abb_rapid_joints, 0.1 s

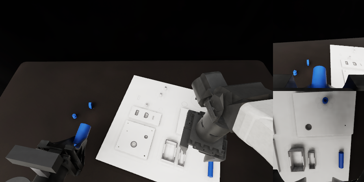R joints 8 101 80 -64 4 29, 300 -196 90, 9 -5 -99, -36 -93 1, 55. L joints -26 73 15 48 -14 -4, 335 133 101, 97 -19 -17, -19 -98 2, 29. Camera 175 -36 559, 59 0 -80, 0 -100 -1
T_ROB_R: MoveAbsJ [8.3,101.2,79.9,-63.8,3.6,29.0], vmax, fine, tool0;
T_ROB_R: g_MoveTo 54.9;
T_ROB_L: MoveAbsJ [-25.8,73.2,15.2,47.9,-14.1,-3.6], vmax, fine, tool0;
T_ROB_L: g_MoveTo 29.5;

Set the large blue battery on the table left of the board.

T_ROB_R: MoveAbsJ [3.4,98.5,75.8,-61.6,2.8,21.7], vmax, fine, tool0;
T_ROB_R: g_MoveTo 34.0;
T_ROB_L: MoveAbsJ [-19.4,69.7,14.3,42.2,-8.2,-2.3], vmax, fine, tool0;
T_ROB_L: g_MoveTo 0.0;
